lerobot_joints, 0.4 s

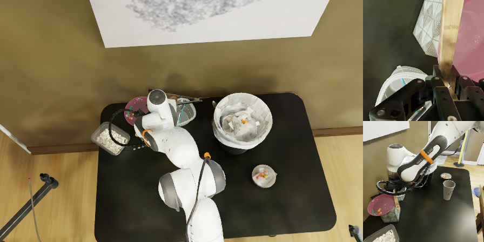R joints 13 41 5 -90 -6 147 63, 738 225 190, 26 8 -96, 65 73 23, 16. Camera -23 97 1602, 46 0 -89, 0 -100 0
{"j1.pos": 12.8, "j2.pos": 40.7, "j3.pos": 4.8, "j4.pos": -89.9, "j5.pos": -6.3, "j6.pos": 146.5, "j7.pos": 62.5, "grip.pos": 18}

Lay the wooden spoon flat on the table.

{"j1.pos": 10.4, "j2.pos": 32.5, "j3.pos": 5.1, "j4.pos": -106.5, "j5.pos": -5.6, "j6.pos": 155.6, "j7.pos": 61.9, "grip.pos": 0}
